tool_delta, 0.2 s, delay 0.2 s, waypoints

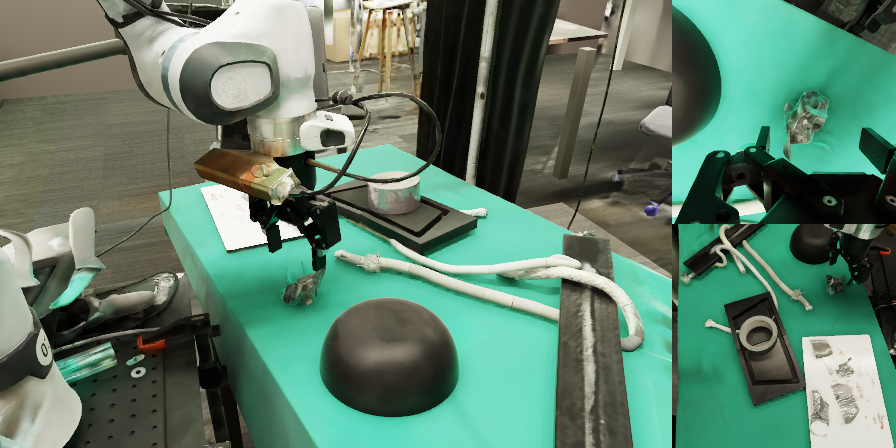R -57 423 629, 5 100 -6, -76 8 64, 79. Camera 493, 0 50 86, 100 0 0

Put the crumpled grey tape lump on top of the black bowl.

R498501530498501501501
